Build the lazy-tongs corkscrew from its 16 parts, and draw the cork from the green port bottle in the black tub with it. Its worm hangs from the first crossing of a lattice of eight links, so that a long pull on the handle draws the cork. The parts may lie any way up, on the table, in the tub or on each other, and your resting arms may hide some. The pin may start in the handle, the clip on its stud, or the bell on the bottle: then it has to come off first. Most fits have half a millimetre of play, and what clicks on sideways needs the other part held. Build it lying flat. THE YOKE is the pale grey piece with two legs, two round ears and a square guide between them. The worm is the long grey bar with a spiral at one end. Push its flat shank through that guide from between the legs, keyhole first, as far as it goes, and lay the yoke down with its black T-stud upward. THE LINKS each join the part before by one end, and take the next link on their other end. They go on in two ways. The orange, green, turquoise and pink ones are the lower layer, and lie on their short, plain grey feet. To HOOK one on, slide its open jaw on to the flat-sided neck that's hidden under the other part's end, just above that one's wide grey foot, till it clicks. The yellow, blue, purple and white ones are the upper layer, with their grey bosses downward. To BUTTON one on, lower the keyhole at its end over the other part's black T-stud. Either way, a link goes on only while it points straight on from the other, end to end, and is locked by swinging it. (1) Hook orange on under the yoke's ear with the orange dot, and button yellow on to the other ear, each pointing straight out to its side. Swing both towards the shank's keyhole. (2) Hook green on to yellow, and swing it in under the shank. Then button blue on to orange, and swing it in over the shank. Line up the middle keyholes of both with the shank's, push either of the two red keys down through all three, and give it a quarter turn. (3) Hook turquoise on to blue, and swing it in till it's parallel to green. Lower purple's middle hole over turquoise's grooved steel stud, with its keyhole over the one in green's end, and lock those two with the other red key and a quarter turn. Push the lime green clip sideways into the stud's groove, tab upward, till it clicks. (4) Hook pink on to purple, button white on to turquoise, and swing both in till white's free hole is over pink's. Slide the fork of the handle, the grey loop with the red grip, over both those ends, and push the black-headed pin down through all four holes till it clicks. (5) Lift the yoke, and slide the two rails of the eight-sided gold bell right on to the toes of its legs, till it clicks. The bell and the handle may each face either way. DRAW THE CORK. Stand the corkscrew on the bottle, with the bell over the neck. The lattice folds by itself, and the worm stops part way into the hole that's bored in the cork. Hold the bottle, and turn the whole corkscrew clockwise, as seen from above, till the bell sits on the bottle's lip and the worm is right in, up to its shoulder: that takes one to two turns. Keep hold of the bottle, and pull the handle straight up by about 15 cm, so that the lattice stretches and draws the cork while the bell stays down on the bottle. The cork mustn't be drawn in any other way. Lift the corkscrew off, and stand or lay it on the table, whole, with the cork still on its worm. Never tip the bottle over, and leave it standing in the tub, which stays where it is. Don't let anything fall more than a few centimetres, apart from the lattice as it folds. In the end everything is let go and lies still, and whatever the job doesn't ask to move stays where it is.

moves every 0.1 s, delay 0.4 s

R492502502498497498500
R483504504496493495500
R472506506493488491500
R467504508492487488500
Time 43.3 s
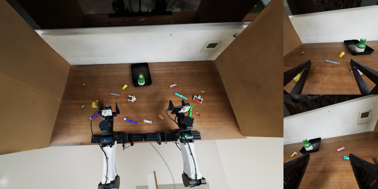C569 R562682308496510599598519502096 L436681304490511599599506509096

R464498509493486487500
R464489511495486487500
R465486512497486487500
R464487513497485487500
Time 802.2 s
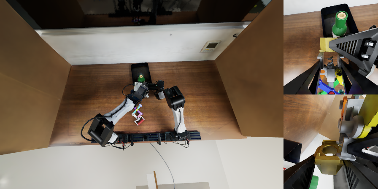C569 R487696348401493510501414449061 L487695335493575566600509501046

R497509506498503500490 L505501498499502499490
R497510506498503500490 L505501498499502499490
R497509505498504500490 L505500498499503499490
R499508505498504500490 L506499498499503498490
R499507505498504500490 L507499498499503498490
R499507505498504500490 L507499498499503498490
R499507505498504500490 L507499498499503498490
R500507505498504500490 L507499498499503498490
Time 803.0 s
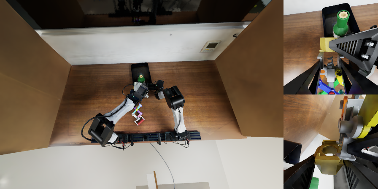C569 R486696348401493510501414449061 L486695335492575566600509502046

R499507505498504500490 L507499498499503498490
R499507505498504500490 L507499498499504498490
R500507505498504500490 L507499498499503498490
R500507505498504500490 L506499498499503498490
R500507505498504500490 L506499498499503498490
R498507505498504500490 L507499498499503498490
R497507506498504500490 L508499498499503498490
R497507506498504500490 L509499498499503498490
R496507506498504500490 L510499498499503498490
R495506506498504500490 L511499499499503498490
R495506506498505500490 L512499499499503498490
R495506507498505500490 L512499499499503498490
R495506507498505501490 L512498499500503497490
R496505507499505501490 L512498499500504497490
R496505506499505501490 L513498498500504497490
R496505506498505501490 L513498498500504497490
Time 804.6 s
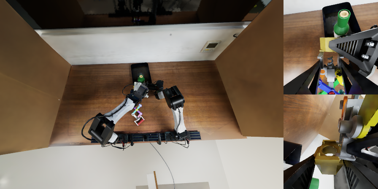C569 R486697348401493510501413450061 L486696335491575565599510502046

R496505506498505501490 L513498498500504497490
R496505506498505501490 L513498498500504497490
R496505506498505501490 L513498498500504497490
R496505506498505501490 L513498498500504497490
R496505506498505501490 L513497498500504497490
R496505506498505501490 L513498498500504497490
R496505506498505501490 L513498498500504497490
R496505506498505501490 L513498498500504497490
R500505507498505500490 L511497499500504496490
R503505508498505500490 L510497499500504496490
R505506507498505500490 L509497499500505495490
R506506507498505500490 L508497498500505495490
R508506506498505500490 L508497498500506494490
R509506505498505500490 L507497497500506494490
R510507504498505500490 L506497496500505494490
R510507502498504500490 L505497495500504495490
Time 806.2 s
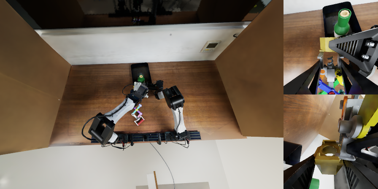C569 R486697348401493510501413450061 L485696335491576565599510502046

R509508502498504500490 L504498494500504496490
R508509503498504500490 L503498494500503497490
R507510503497504500490 L502499494500504496490
R507512503497503500490 L502499494500504495490
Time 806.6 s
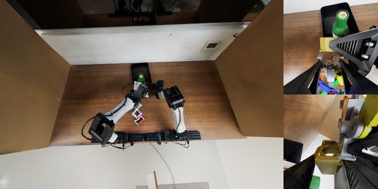C569 R487697349401493511500414450061 L486695336494576565600508500046

R507513504497503500490 L502499494500505494490
R506513505496503500490 L501499494500505493490
R506511505496503499490 L501498494500504494490
R506509505497503500490 L500496495500503496490
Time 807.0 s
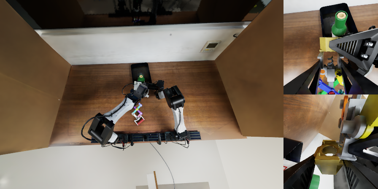C569 R487697349401493511501414449061 L487695336496576565600506499046

R506508505498504500490 L500496495501502497490
R506509505497504500490 L500496495501502498490
R506509505498504500490 L500496495
R506509506497504500490 L500496496
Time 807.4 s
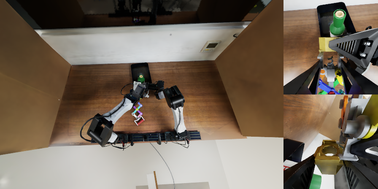C569 R487698349401493511501414450061 L487696335501577564600502496046

R506509507497505500490 L499497497
R506509507497505499490 L498497499
R506509507497505499490 L494496501502498502490
R505508506497504499490 L492495502502497503490
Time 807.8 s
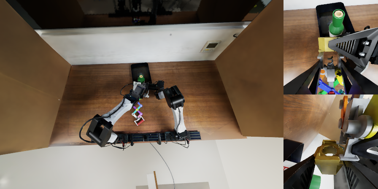C569 R487697348401492510501414449061 L488696335504577564600500495046

R505508506497504499490 L493496502502497503490
R505507504498503499490 L493497502502497503490
R505505503 L493498502502497503490
R504503502 L494498502502498502490
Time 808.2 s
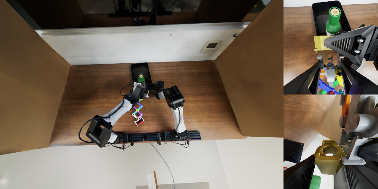C569 R487698348401492510501414449061 L489696334508577563600496492046

R504502502 L495498502501498502490
R503501501 L496499501
R502500501 L497500501
L498501501
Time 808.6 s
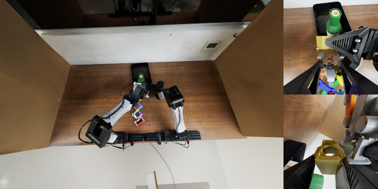C569 R488699349401493513500413451061 L489695334507577564600497493046

hold
hold
R500498499 L500501500500501499490
R499497499 L500501501500501498490
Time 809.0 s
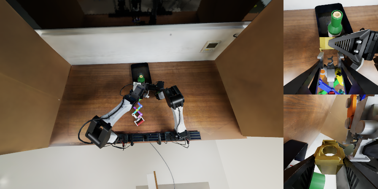C569 R488700349401494513499413451061 L488695334505576564600499494046

R499495498501499500490 L500501500500502497490
R499494497502499500490 L501501499499503496490
R499493496 L500500499499503495490
R498492496 L500500499499504494490
R498491496 L501500500499503495490
R498490495 L502500500499502497490
R498489495 L502500500
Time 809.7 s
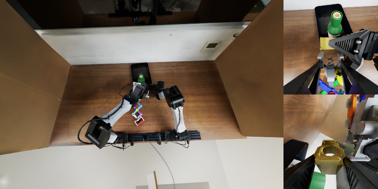C569 R488700349401494514499413451061 L488695334507576565600497493046

R498488495 L502500500
R497487495503498501490 L502500500
R497486495503498501490 L502500500
R497486495503498501490
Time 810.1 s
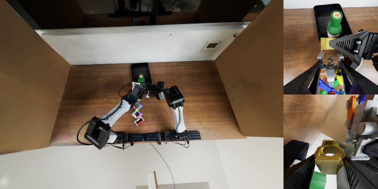C569 R489701349401494514498412452061 L487695334509576564600495492046

R497486495503498501490
R496486495503498501490
R496487496503498501490
R496491496503498500490
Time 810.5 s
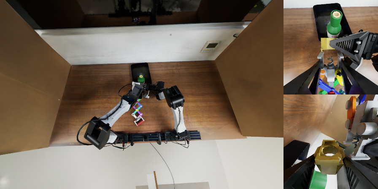C569 R489701349401494514498412452061 L487695334510576564599494491046

R497495497
R497498497 L499502499
R498500498 L499502499
R498501498 L499502499
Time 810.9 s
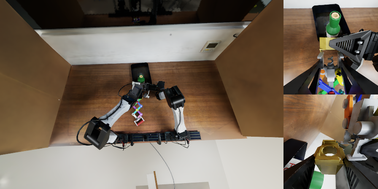C569 R489698349401494514499413451061 L488695334512576564599493490046

R498501498 L499502499
R499501498
hold
hold
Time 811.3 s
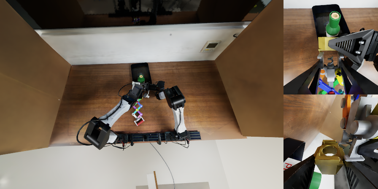C569 R488697349401493513499414449061 L488694334512576564599493490046

hold
R499500499 L500500500
L500500501
R499499499
R500498499 L500499502
R500497499 L500499502
R500498499 L500499502
L501499503
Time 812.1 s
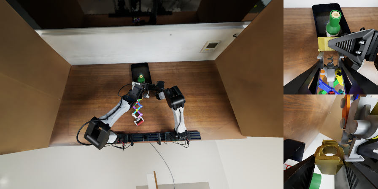C569 R488698348401494513499414450061 L488695334511576564599493490046

L500499503
L500498503
L501498503
L501499503
L501498503
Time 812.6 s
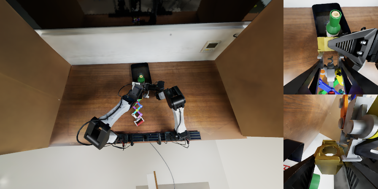C569 R488697348401494512499414449061 L488695334511577563599493491046

L501498503
L501499502
L501499502
L501498502
L500498502
L501498502
L501497502
L500498502
L500497502
R500501500 L500497501
R500501499 L500498501
R500501498 L501498501
R501500498 L500498501
R501500498 L500498501
R500499498
R500499497
R500498497
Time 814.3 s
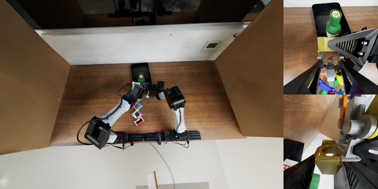C569 R488697348401494513499414450061 L488695334511577563599493491046

R500498497
R500499497
R500499497
R500499497
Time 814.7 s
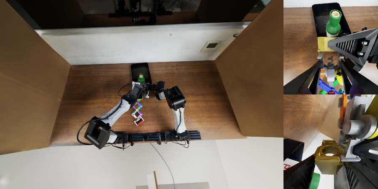C569 R488697348401494514498413450061 L488695334511577563599493490046

R500499497
R500499497
R500499497
R500499497
R500499497
R500499497
R499499497
R499499497
R499499497
R500500497500499500490 L499500500501501500490
R500501497
R500502497 L499500500501502501490
R499504496 L497501499
R499505496 L497501499
R499506495 L497501499
R499507495 L497501499
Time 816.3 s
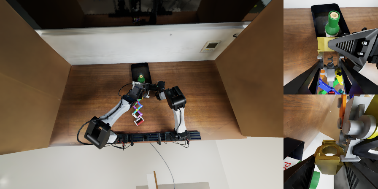C569 R489696348401494515498413450061 L489695334513576563599493489046

R500508495 L497501499
R499508495 L497501499
R499508495 L496501499
R498507495 L496501499
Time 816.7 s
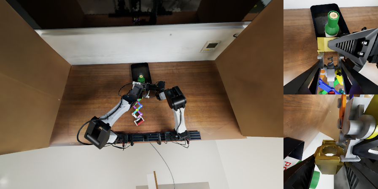C569 R489696348401494515498414450061 L489695334513576563599493488046

R498507494 L496501499
R499506494 L496501499
R499505494 L496501499
R498504493 L495501499
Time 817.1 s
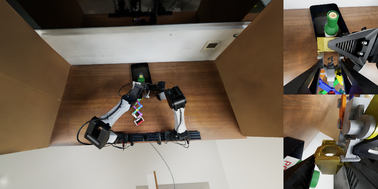C569 R489696348401493515498414449061 L489695334514576563599493487046

R498503493 L495501500
R498503493 L495501500
R498502493 L494501500
R497501492 L494501500
R497500492 L494501500
R497500492 L494501500
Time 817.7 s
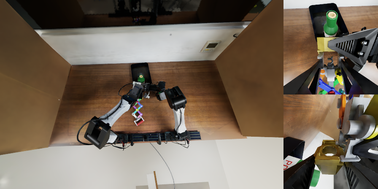C569 R490696348401494516498414450061 L489695334514576563599493486046

R497500492 L494501500
R496500492 L493501500
R496500492 L493501500501498502490
R496500493 L493501500501498502490
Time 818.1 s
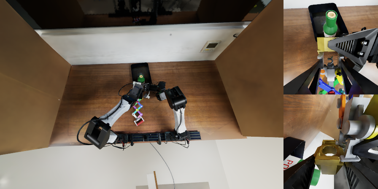C569 R490696347402494517497413450061 L490695334515576563599492486046

R496500492500497500490 L493501500500498502490
R496500492500497500490 L493501500500498502490
R496501493500497500490 L493501500501498502490
R496500493500497500490 L493501501501498502490
R496500493500497500490 L493501500501497502490
R496500493500497500490 L493501500500497502490
R496500493500497500490 L493501500501497502490
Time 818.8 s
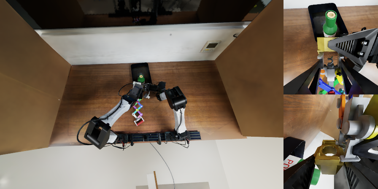C569 R490696347402494517497413450061 L490695334515576563599492486046

R496500493500497500490 L493501501501498502490
R497500494500497500490 L493501501
R497500495 L493502501500498501490
R498500496 L493502501500499500490
R498500498 L493502501
R500500497 L493502500500499499490
R501500497 L493502500500499498490
R502500497 L491502500
R502501496 L489503499
R503502496 L487503499
R504502496 L486503499501497501490
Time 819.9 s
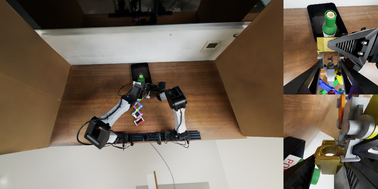C569 R491696348402494517497413450061 L490695334517576562598491484046

R503504497 L484504499501497502490
R502506497 L482504499501496503490
R500506496 L483505497500494502490
R499505495498498500490 L484505496500492501490
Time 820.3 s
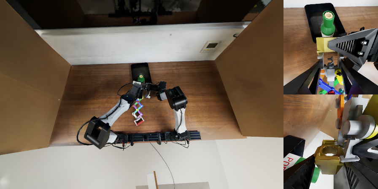C569 R491695348402493517497414449061 L491694335520576561598488482046

R501506496 L483505497500493502490
R502508498 L481505498500495503490
R501507497497498499490 L483506498500493502490
R500506495497498499490 L484506497500492501490
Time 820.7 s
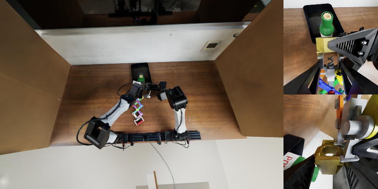C569 R492695348402493517497414449061 L491694335522576561597488481046

R500506495497498499490 L483506497500493503490
R500506496497498499490 L481506498500495504490
R500507496497498499490 L481507498500494504490
R500507496497498499490 L481507498500494504490
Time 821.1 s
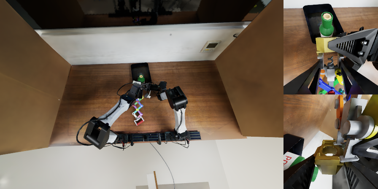C569 R492695348402493517498415448061 L491694335522576561597487480046

R500507496497498499490 L481507498500494504490
R500507496497498499490 L481507498500494504490
R500507496497498499490 L481507498500494504490
R500507496497498499490 L481507498500494504490
R500507496498498499490 L481507498500494504490
R500507496498498499490 L481507498500494504490
R500507496498498499490 L481507498500494504490
R500507496498498499490 L481507498500494504490
R500507496498498499490 L481507498500494504490
R500507496498498499490 L481507498500494504490
R500507496498498499490 L481507498500494504490
R498508497498498500490 L483507498500494505490
R497509498498497500490 L485507497500493506490
R496510499499497500490 L486507497500492507490
R494511500499497500490 L486507497500490508490
R493512502499497500490 L486506497500490508490
R492512503499497500490 L487506498500489508490
R492513505 L488506499500490508490
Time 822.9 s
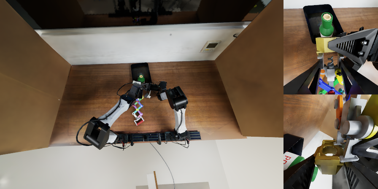C569 R492694348402493516498415448061 L491694335522575562597488480046

R492515506499499501490 L489507499500490507490
R491516507 L490508499499491506490
R492518509498500500490 L490508499499492505490
R494518509 L492508500499494504490
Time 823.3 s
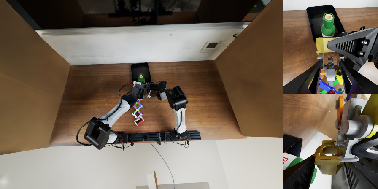C569 R491694347401492513499415447061 L491693334517575564598491484046

R495517508497502500490 L493507500499495504490
R496518508497503500490 L494508499498496504490
R497517508497503500490 L494507499498496503490
R497516508497503500490 L494506500499497503490
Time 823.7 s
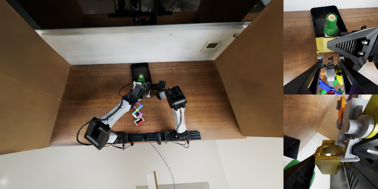C569 R490694347401492510502417445061 L490693334512575565599494488046

R496515508498503500490 L494505500499497502490
R498513507498503500490 L496503499
R500509507498503500490 L498500499
R502506507498504500490 L500497500
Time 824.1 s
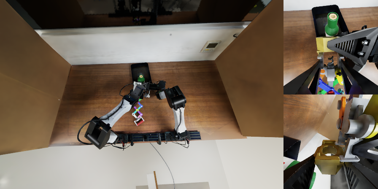C569 R489695347401492509502416445061 L490694334509576565599496490046

R503505507499503500490 L501497500
R503502506499503500490 L504497499500502498490
R503500505 L506498498500503498490
R502499504 L507498498500503498490
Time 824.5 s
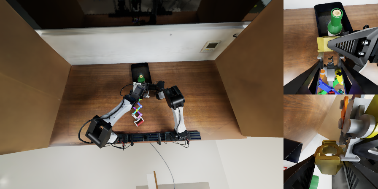C569 R488697347401492509502416446061 L488696334505577564600499494046

R502499504 L506498498500503498490
R502499504 L506498498500503498490
R502499504 L506498498500503498490
R501499503 L505498498500503498490
R501499501 L504499497
L503499497
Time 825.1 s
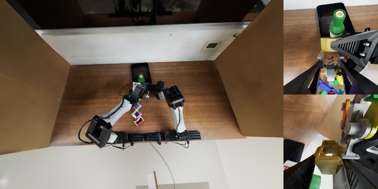C569 R488698348401492510501415447061 L487696334503576564600500495046

L502499498
L501500498
L500501498
L500501498
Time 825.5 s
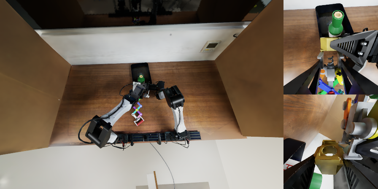C569 R488698349401492511501415448061 L487695334505576565600498494046

L499502499
L499502499
L499502499
L499502499
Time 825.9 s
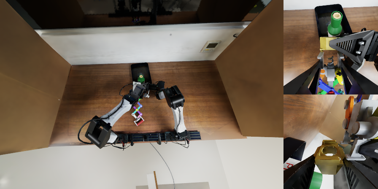C569 R489698349401492512500415448061 L488695334506576565600497493046

L499502499
L499502499
L499502499
R499498498 L499502499
R499497498 L499502499
R499497498 L499502499
R499496497 L500502499
R499496497 L500502499
R499495497 L499502499
R499494497 L499502500
R499493497
R499493497
R499493498
R499492498
R499492498
R499492498
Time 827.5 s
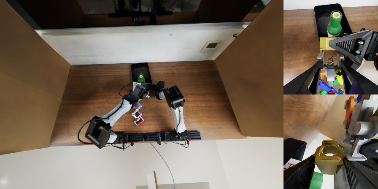C569 R489699349401493512500414448061 L488695334507576564600497493046

R499493498
R499495499
R499497499
hold
hold
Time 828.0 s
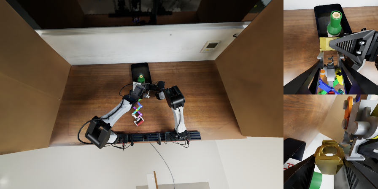C569 R489698349401493512500415448061 L488695334507576564600497493046

hold
hold
hold
hold
R500499500
R500499500
R501499499
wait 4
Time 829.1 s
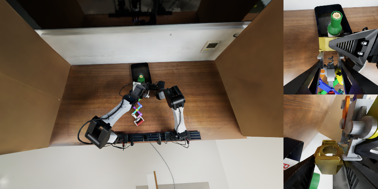C569 R488697348401492512500415447061 L488695334507576565600497493046

R500500500
R500500499
R500499499
hold
R500499498
R500499498
R500499498
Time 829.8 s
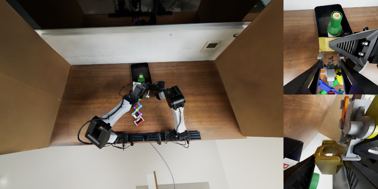C569 R488697348401492512500415447061 L488695334507576565600497493046

R499498498
R499498497
R499497497
R499496497
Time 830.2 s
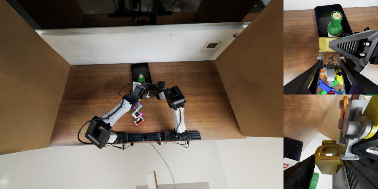C569 R489696348401492512500415447061 L488695334507576565600497493046

R499496496
R498495496
R498494495
R498494495
